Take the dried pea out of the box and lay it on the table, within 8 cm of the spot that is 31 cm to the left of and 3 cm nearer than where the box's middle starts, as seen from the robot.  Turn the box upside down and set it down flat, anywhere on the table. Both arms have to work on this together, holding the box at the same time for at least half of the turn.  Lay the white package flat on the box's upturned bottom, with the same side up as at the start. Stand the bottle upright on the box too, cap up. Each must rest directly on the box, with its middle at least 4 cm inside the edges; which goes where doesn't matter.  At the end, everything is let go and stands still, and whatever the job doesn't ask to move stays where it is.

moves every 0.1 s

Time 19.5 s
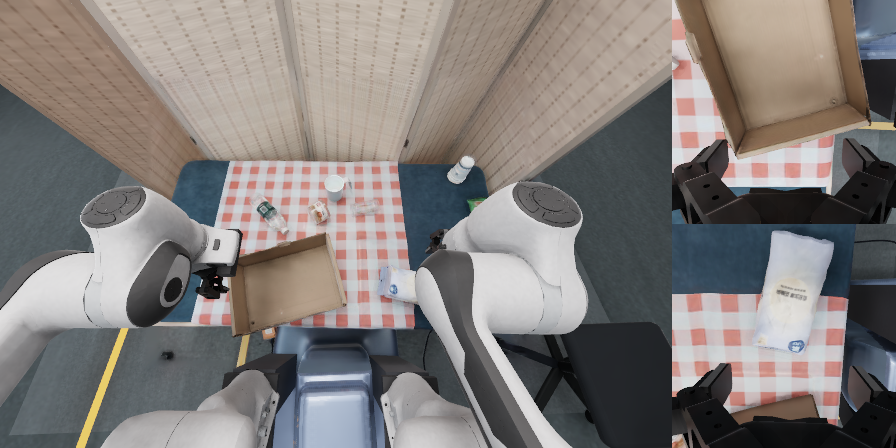C566 R558643279500600499496499400085e554559162 L431648282499600497500497400085e430559166

L500500500497508499465
L500500499494515497465
L501502499491522496466
L501504498488525495482
L503509497487526495500
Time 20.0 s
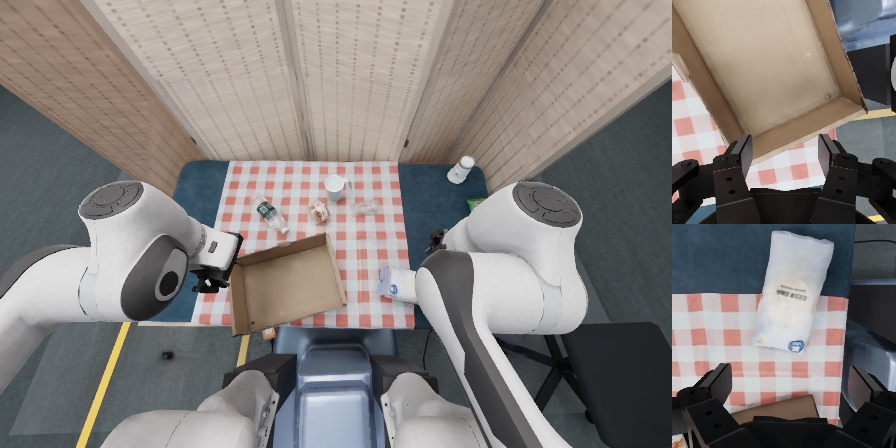C566 R558643279500600499496499400085e554559162 L431648281501600492480492402050e428558169

L504514497486526496500
L504517495486527496500
L503518494486527496500
L503518494486527496500
L502518494487527496500
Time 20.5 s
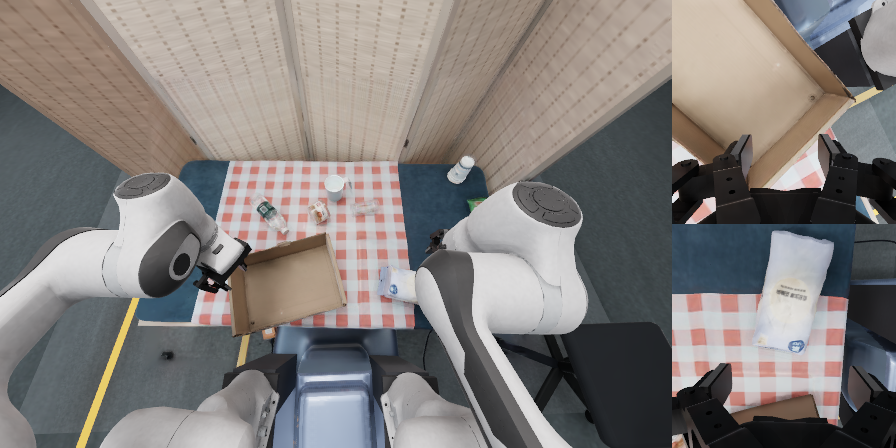C566 R558643279500600499496499400085e554559162 L433653279502598478450482416050e426555179

L502517494487527497500
L502517494487528497500
L502517493487528497500
L502517494486528496500
L501517494486527496500
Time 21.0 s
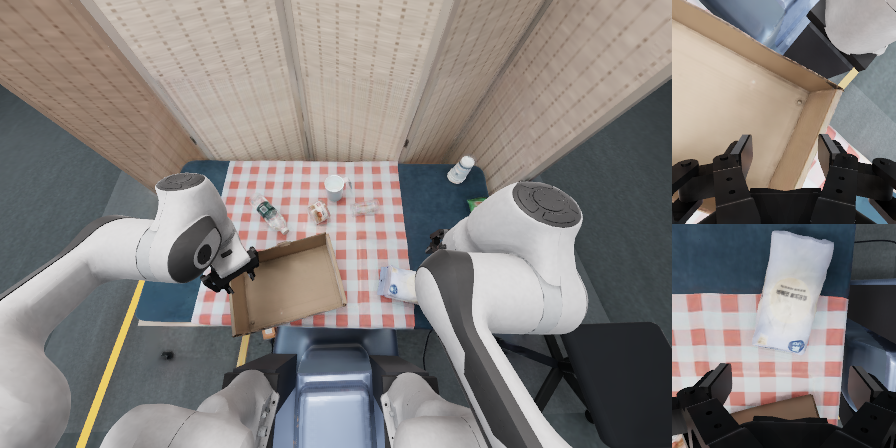C566 R558643279500600499496499400085e554559162 L435660276497594466424475440050e425553188

L501517494486527496500
L500517494487527497500
L501516494487527497500
L501516494487527497500
L501516494487527497500
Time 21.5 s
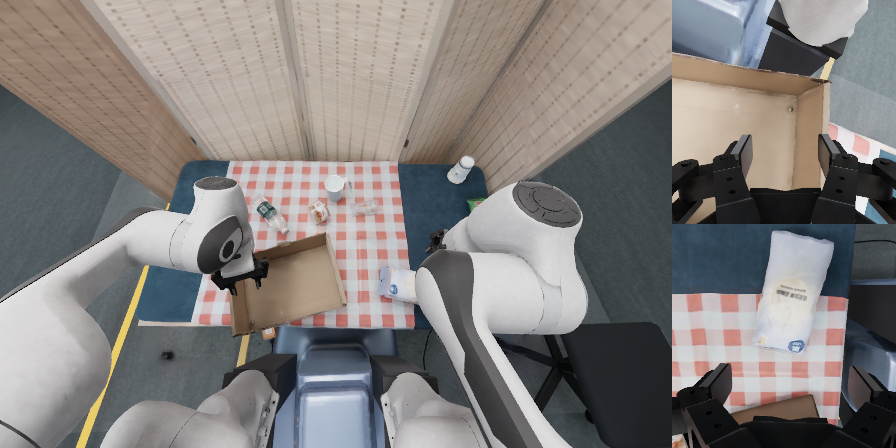C566 R558643279500600499496499400085e554559162 L437666273488589456408474471050e427552198

L501516494486527497500
L501516494486528497500
L501516494486528497500
L501516494487528497500
L502516494487527497500
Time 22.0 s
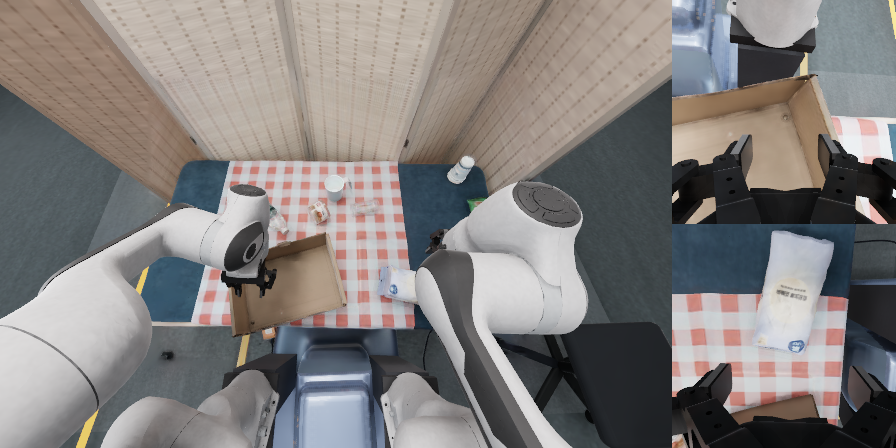C566 R558643279500600499496499400085e554559162 L437672271479584450403477503050e429552205

L502516494487527497500
L502516495487528497500
L502517495487528497500
L503517495487528497500
L503518495488528497500
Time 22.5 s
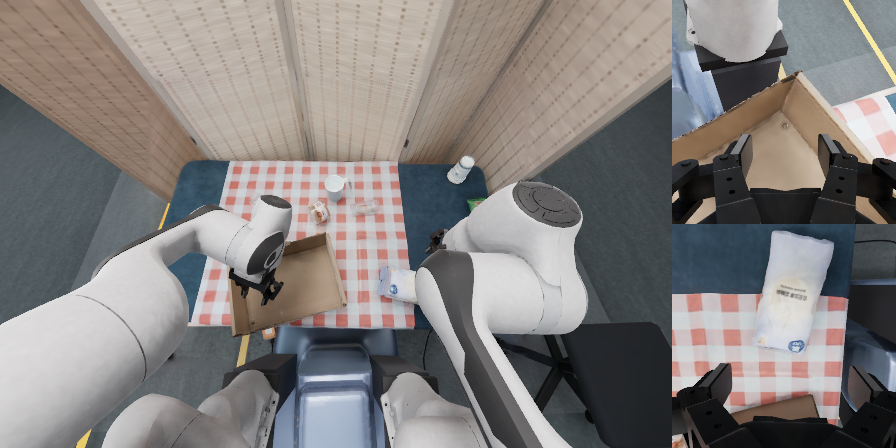C566 R558643279500600499496499400085e554559162 L439678268465578448409486540050e433552212

L503517496489526497500
L502517497490524497500
L501515497491520498500
L500512498494514498500
L500511498495513498500
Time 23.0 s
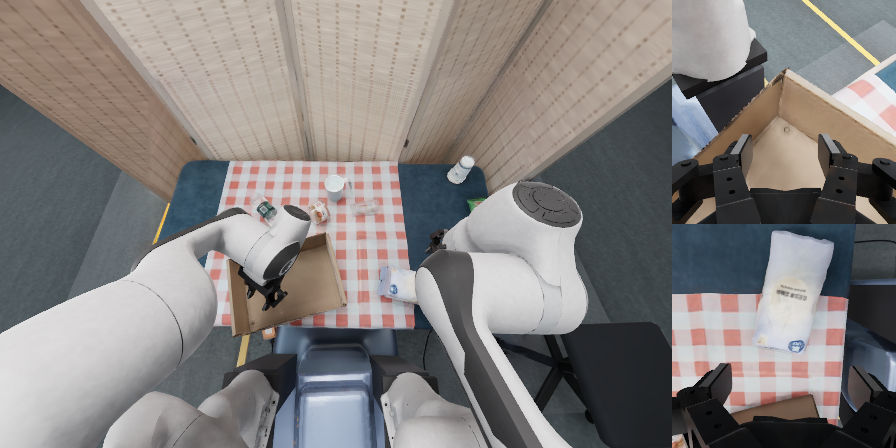C566 R558643279500600499496499400085e554559162 L440682267455574450421494561050e436553217

L500512498495514498500
L500512497494516498500
L501513496494515498500
L501511497496511499500
L500509498497508500500
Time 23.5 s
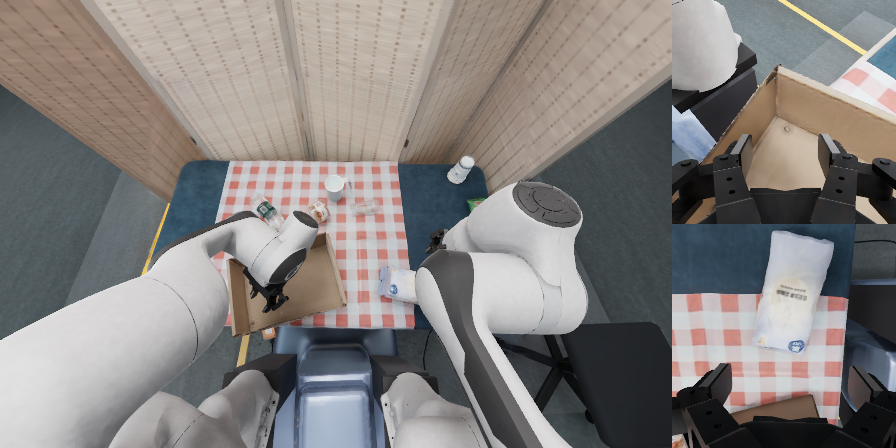C566 R558643279500600499496499400085e554559162 L440684266451572452429499571050e438554218

L498507499499505500500
L498505499499504500500
L498505499499503500500
L498505499499503500500
L499504499
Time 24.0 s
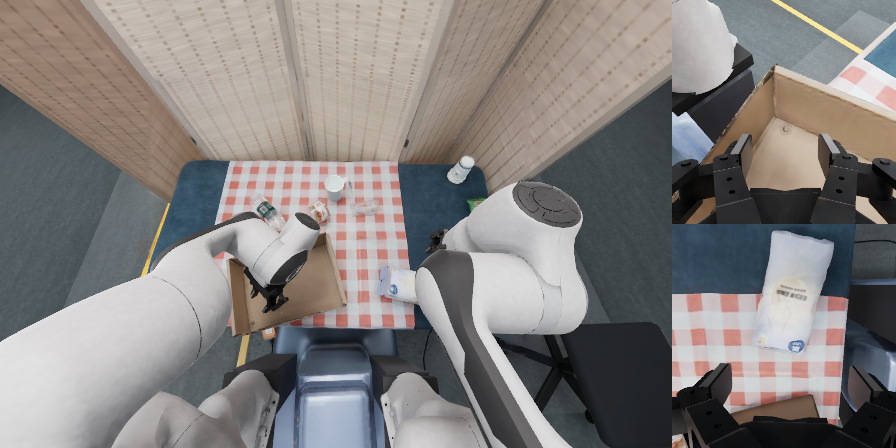C566 R558643279500600499496499400085e554559162 L440685266449572453432500573050e438554219

L499504499
L500502499
hold
hold
hold
hold
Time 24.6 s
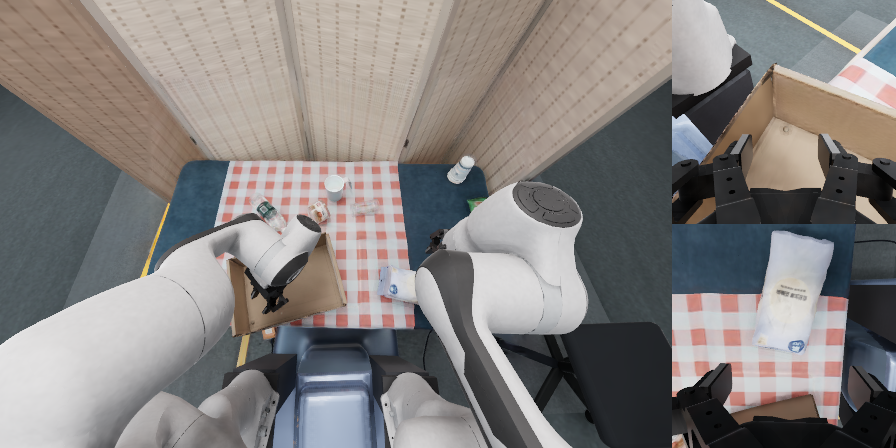C566 R558643279500600499496499400085e554559162 L440686266448572453433500574050e439554220

L491508493496500505467
L483518484491500510467
L483519483490499510468
L481526480487498514484
L479530481486498517500
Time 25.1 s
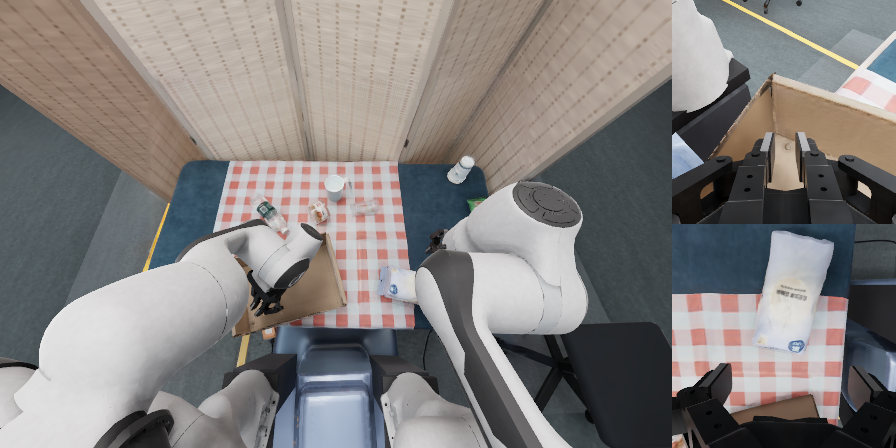C566 R558643279500600499496499400085e554559162 L435692260442563448434502575017e442557227

L483523487489498515500
L486527491488497516500
L489526495489497516500
L491525497489498516500
L493524499491498513500
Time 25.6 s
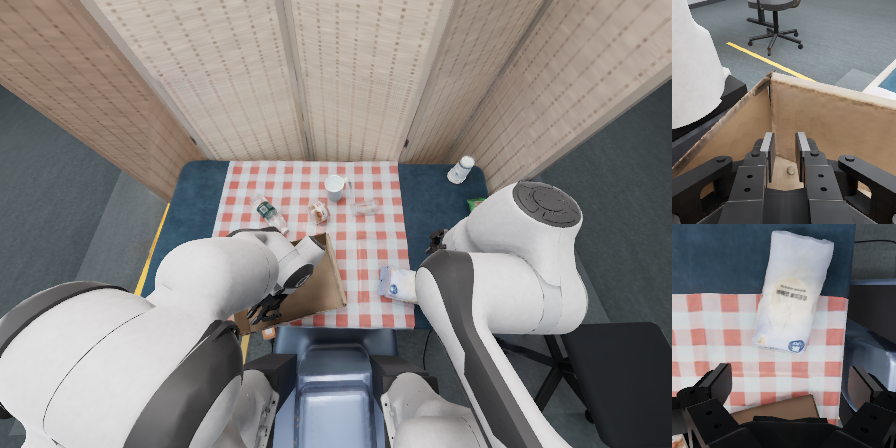C566 R558643279500600499496499400085e554559162 L430703255434546440434503575017e450566243

L496521501494498511500
L498516502496498509500
L499511504498499508500
L500507504498499507500
L500505504499499506500
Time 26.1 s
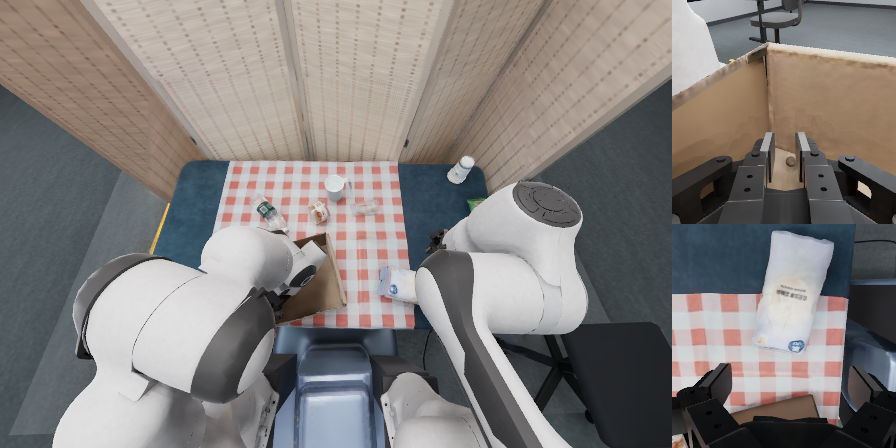C566 R558643279500600499496499400085e554559162 L429710254432539438433503574017e455575252

L500504503499499506500
L499504503499499506500
L499504503499499506500
L500502503500499505500
L500499504500499505500
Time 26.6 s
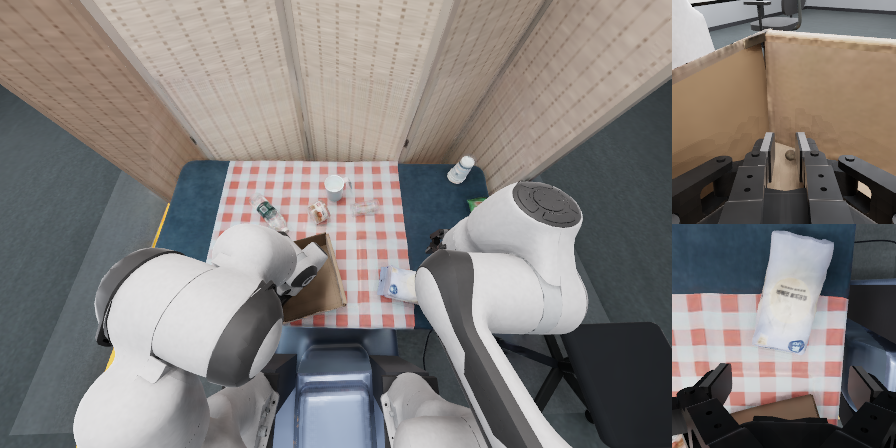C566 R558643279500600499496499400085e554559162 L428713254431536437433503574017e456578255

L500497504501499504500
L501496504501499504500
L501496504501499504500
L501496503501499504500
L500496503500499504500
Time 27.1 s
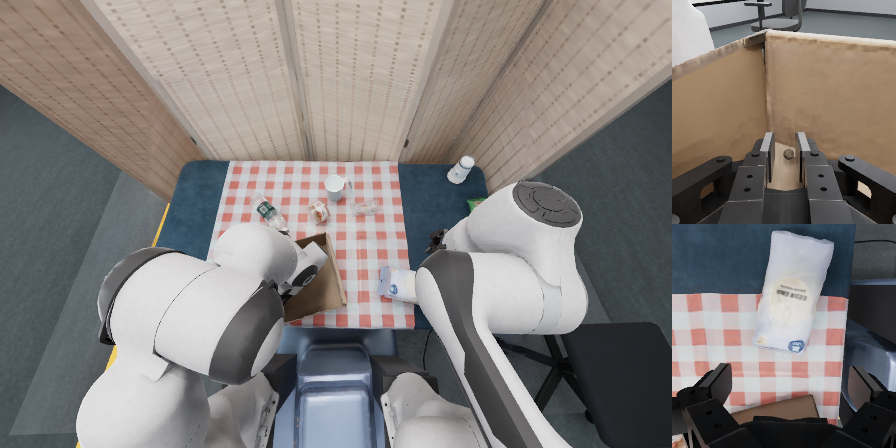C566 R558643279500600499496499400085e554559162 L428713255431536437433501574017e456578255

L500497502
hold
hold
hold
hold
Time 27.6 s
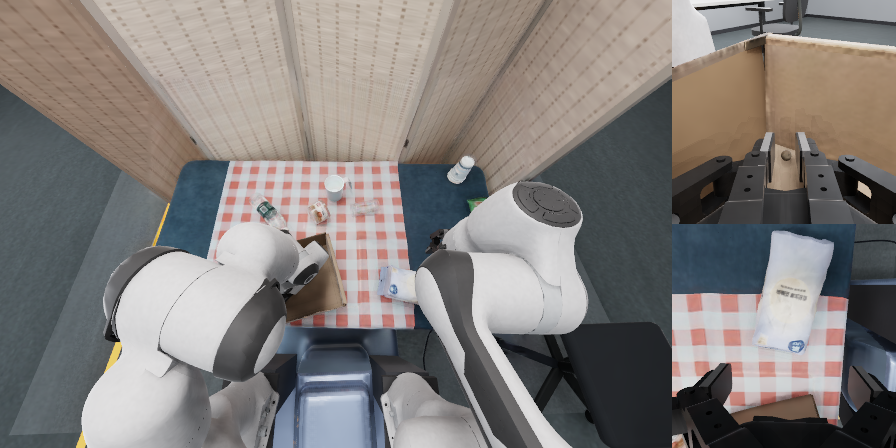C566 R558643279500600499496499400085e554559162 L428712255430534437433500574017e457579256

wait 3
L496501497
L491503494
L489504492
L487504489
L488506491
L491509493
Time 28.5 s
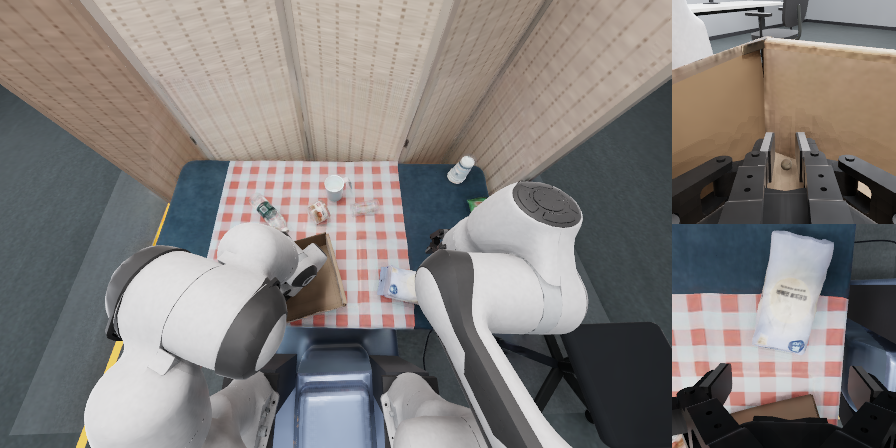C566 R558643279500600499496499400085e554559162 L426712253430532436433500574017e457580256

L494512496
L495514497502500498500
L495515497502500498500
L495516498
L496513498
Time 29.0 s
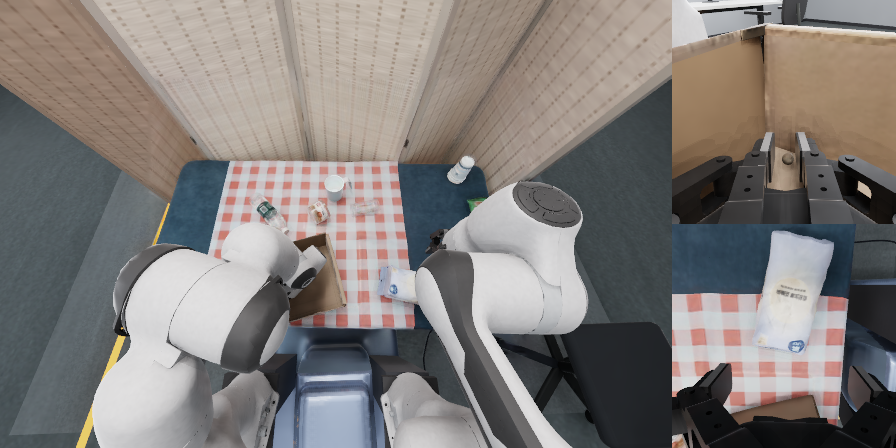C566 R558643279500600499496499400085e554559162 L426715253429532437433500574017e457581257

L496511499
L497508500
L497507501502499498500
L497507501502499498500
L497507501502499498500
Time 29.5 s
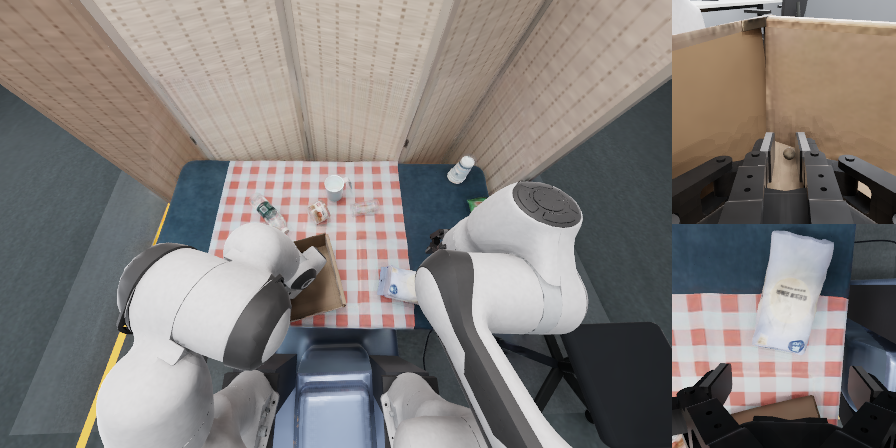C566 R558643279500600499496499400085e554559162 L426716252430532437433500574017e457582258

L497505501
L497505500
L497505500
L497504500
L498504500
L498504500501499499483
L498504500501499499483
L498504500501499499484
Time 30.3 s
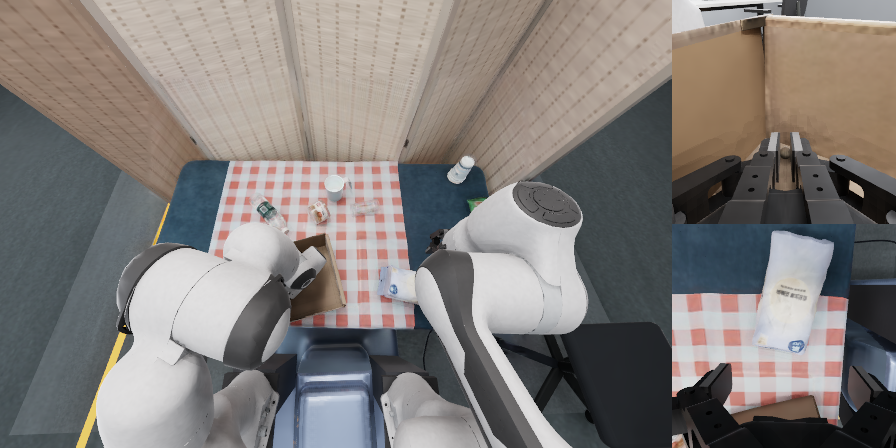C566 R558643279500600499496499400085e554559162 L426716253430532437433499574008e457581258

L498504500501499498492
L498504500501499498492
L498504500501499498492
L498504500
L498504500
L498504500
L498504500
L498504500
L498504500
L498504500
L498504500
L498504500
L498504500
L498504500
L498504500
L500482501
L501460502502498499492
L502447503505491499492
L503437501509484498492
L505436498512478498492
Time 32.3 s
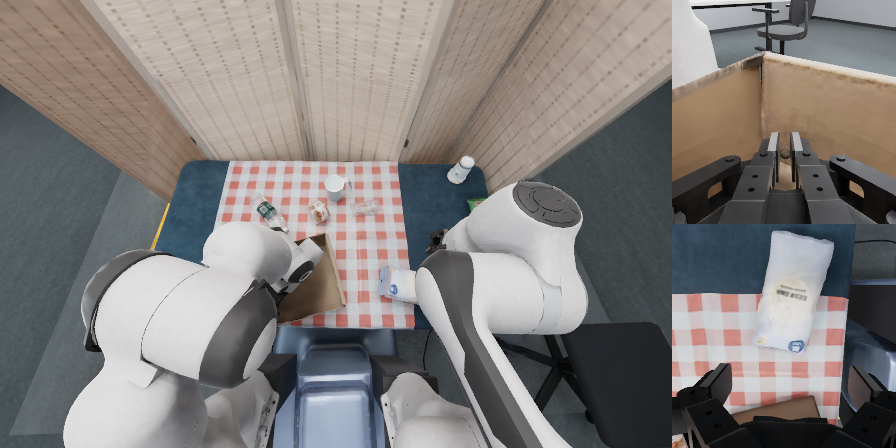C566 R558643279500600499496499400085e554559162 L426707256434535434428495569008e453575253

L505437493513475497492
L503440491513474497492
L502444491513473497492
L495450493513473498492
L489455496513473498492
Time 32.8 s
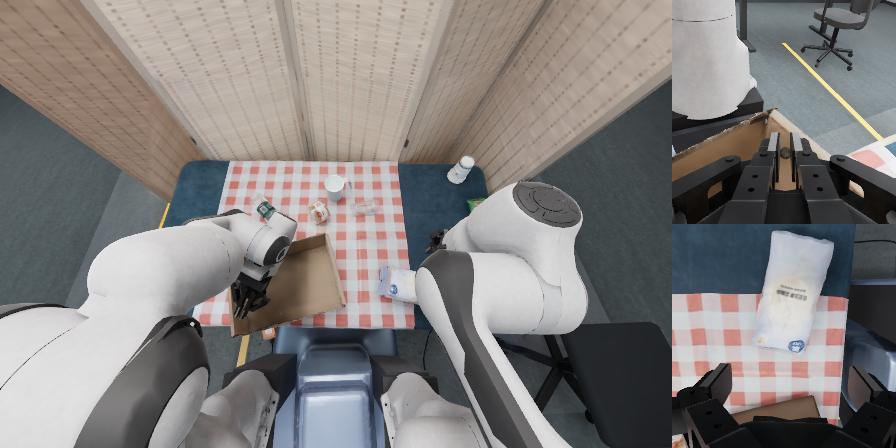C566 R558643279500600499496499400085e554559162 L424689258455548424411486543008e441562238

L481466499513474497492
L476475501513473497492
L473484502513473497492
L472491504513473497492
L472496508514474497492
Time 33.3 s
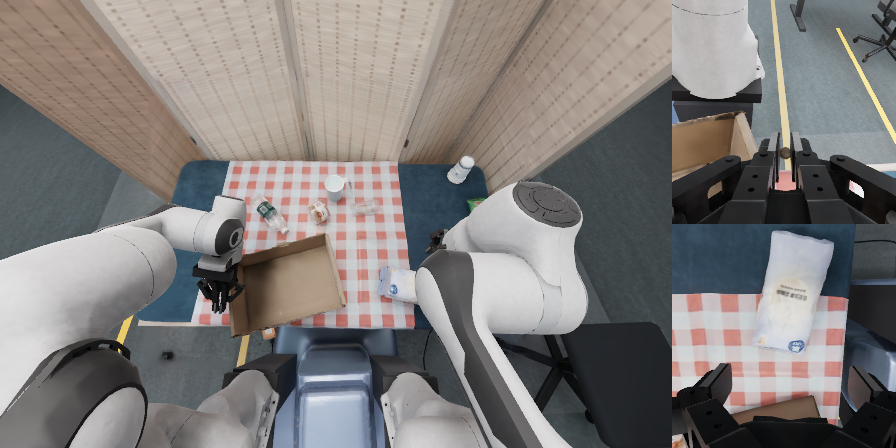C566 R558643279500600499496499400085e554559162 L410682262479560423402481511008e431557230

L473498511514474497492
L474498514514474497492
L474497516514474497492
L473497517515474497492
L473497518515475497492
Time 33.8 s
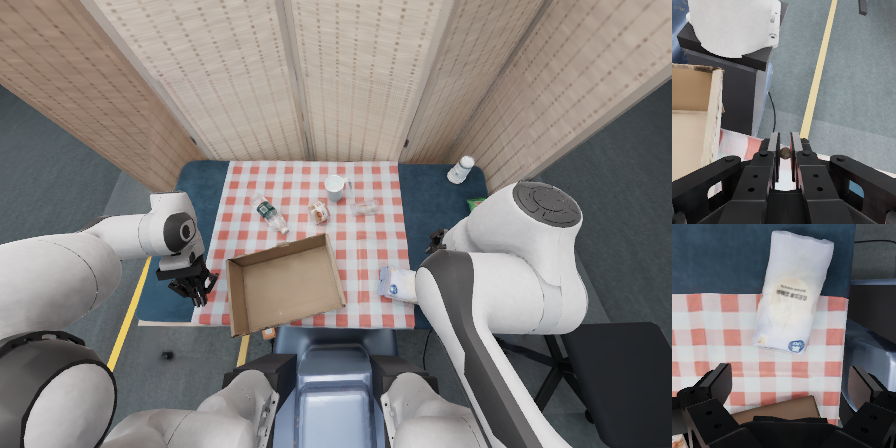C566 R558643279500600499496499400085e554559162 L395683267503572431404482478008e424556228

L472498519515475497492
L473499519515475497492
L474506519515475497492
L475513519514475498492
L481525517514475498492
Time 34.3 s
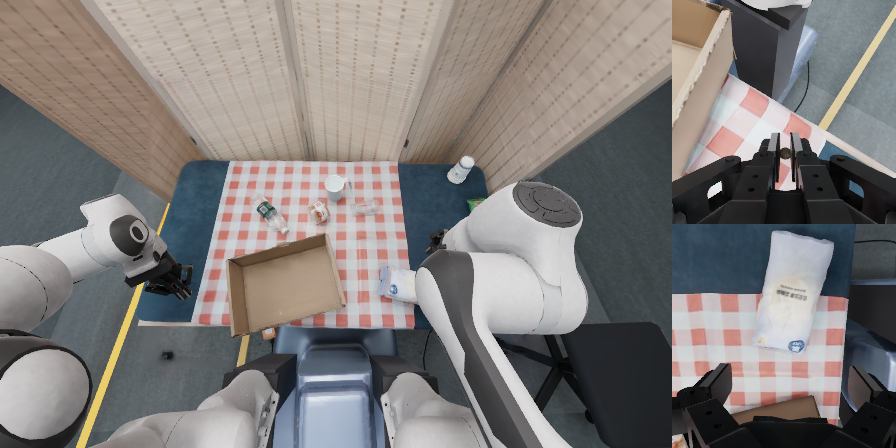C566 R558643279500600499496499400085e554559162 L382685273522584450416490447008e419557227

L486534515513475498492
L495543511510480497492
L501549506507485497492
L506543503505491497492
L508541503504496497492
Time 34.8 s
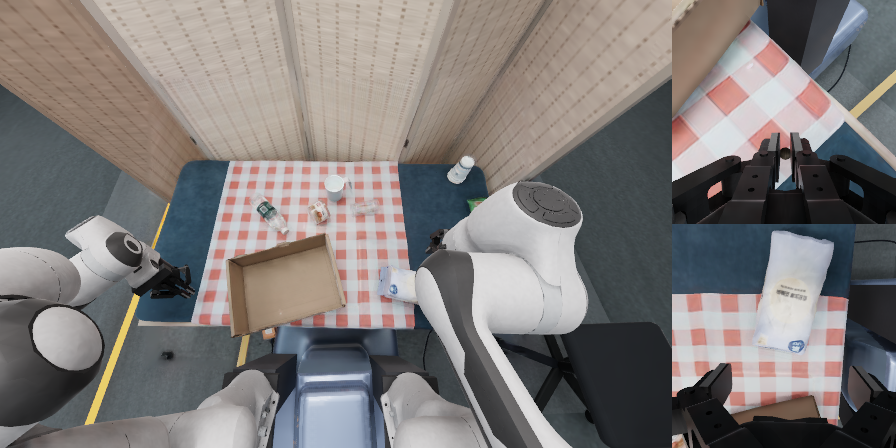C566 R558643279500600499496499400085e554559162 L377700276531588465431496428008e416560234

L509536504503499497492
L509532504503500497492
L509522504503500497492
L508518504503500497492
L508515505504501496492
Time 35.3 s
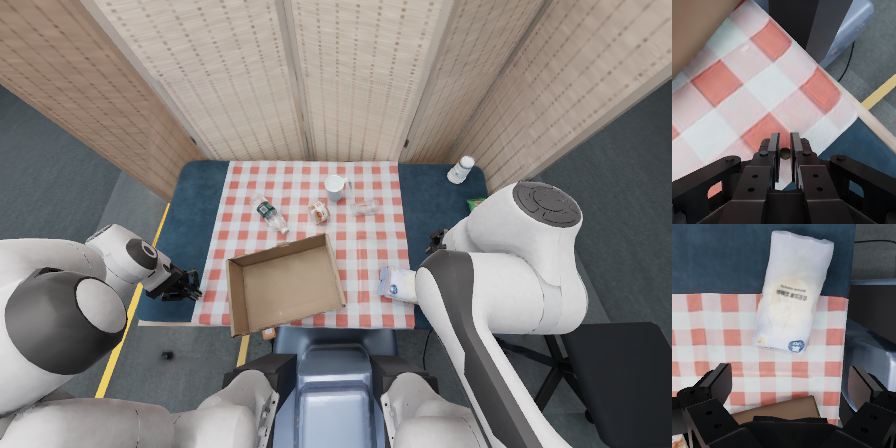C566 R558643279500600499496499400085e554559162 L377710275531588465432495427008e415564242

L508514506504501496492
L507512506504501496492
L507512506503501497492
L507511506503501497492
L507511507503501497492
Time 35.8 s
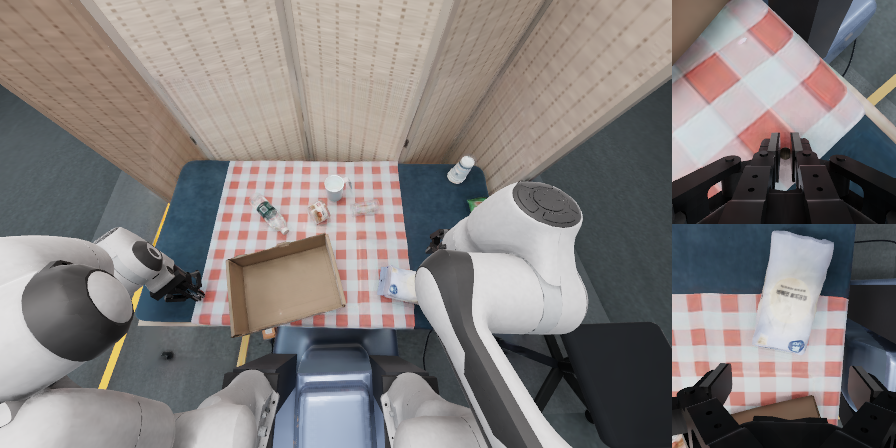C566 R558643279500600499496499400085e554559162 L378714275531588465432495427008e414566245

L507512507503500496492
L506510507504500496492
L506508507504501496492
L505505507504501497492
L506502508503501497492
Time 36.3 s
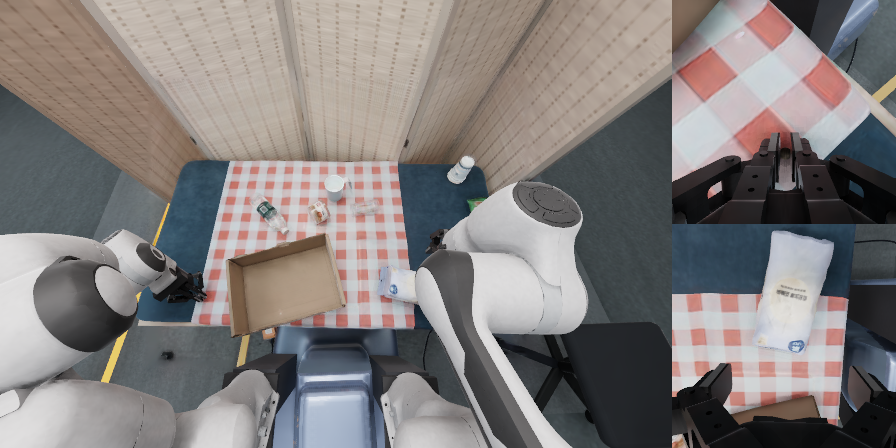C566 R558643279500600499496499400085e554559162 L378716274532588465432496427008e413568247

L506501509503501497492
L507501508503501497492
L506501506503500497492
L504501503
hold
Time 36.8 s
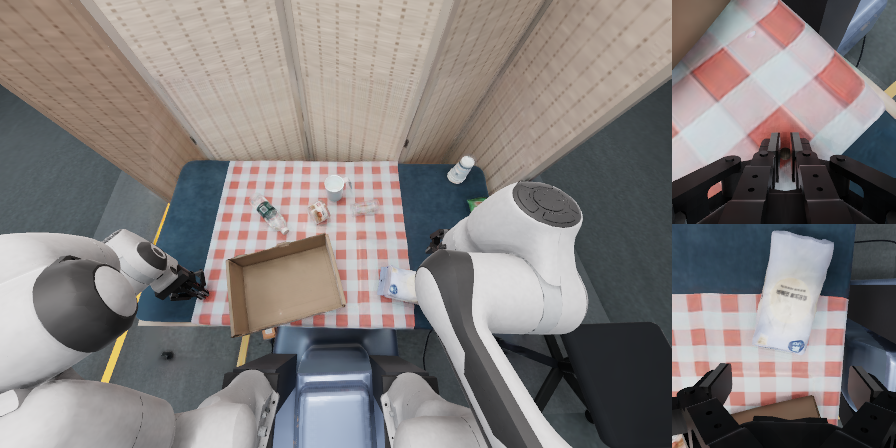C566 R558643279500600499496499400085e554559162 L379717277534588468431500427008e413568247

hold
hold
hold
hold
hold
R488508506 L500500500499500500522
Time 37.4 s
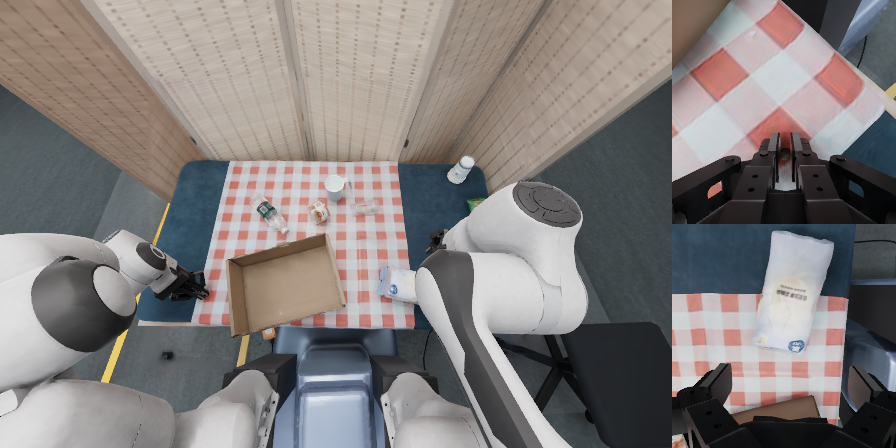C566 R558643279500600499496499400085e554559162 L379717277534588468431500427008e413568247

R477515512 L500500500499500500522
R473518514 L500500500499500500522
R464525517499499505500 L500493500499499500512
R460530519499497509500 L501486500
R464528518499497509500 L501483500
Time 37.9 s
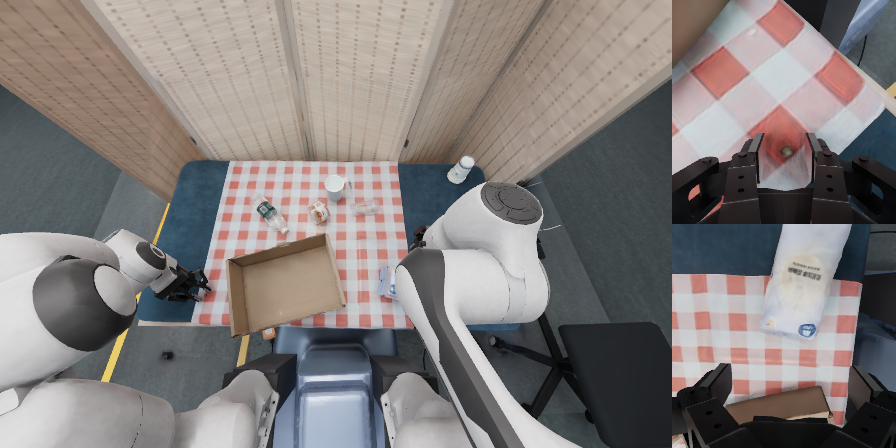C566 R549648284497600500499500400085e555557167 L379716277534588468431500427031e413568247

R464529519499496510500 L503478498499491499500
R462529520499495511500 L504473497499484498500
R466525518500495511500 L504472496499483498500
R465526518500495511500 L508472494500480498500
R464526520500494512500 L512473493500478498500
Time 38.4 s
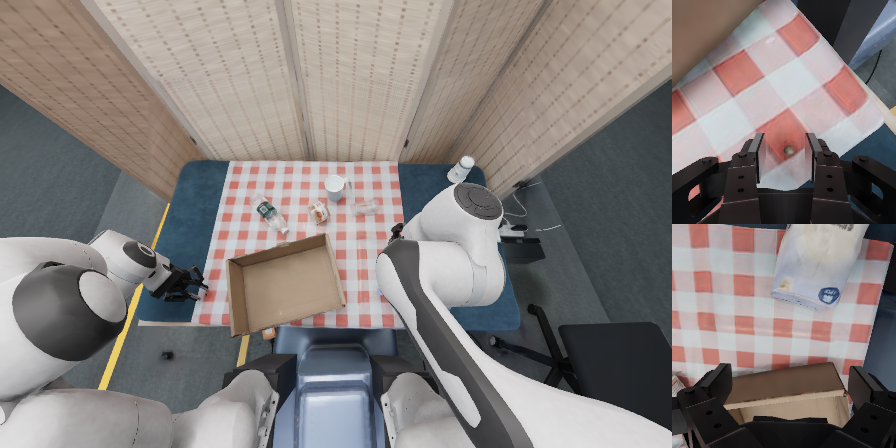C566 R537657290486599500504501400085e556554178 L379712278540587473443500418031e413566244

R468523518500495510500 L515476492500480498500
R466525520499495511500 L520480490499480497540
R463526522499494511500 L523482489499478497540
R467523521499495510500 L522485489499480497540
R465525523500495510500 L523487488499479497540
